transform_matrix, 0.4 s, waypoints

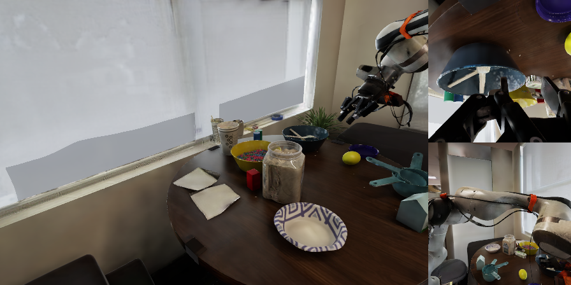R 559 -302 116, 36 62 -70, -83 55 6, 44. Camera 299 608 420, 68 -62 -39, -69 -71 -9
matrix: -0.424 -0.833 0.356 0.559 -0.559 0.550 0.620 -0.302 -0.713 0.064 -0.699 0.116; gripper: 0.044

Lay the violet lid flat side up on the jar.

matrix: -0.104 -0.895 0.433 0.464 -0.191 0.446 0.875 -0.335 -0.976 0.008 -0.217 0.083
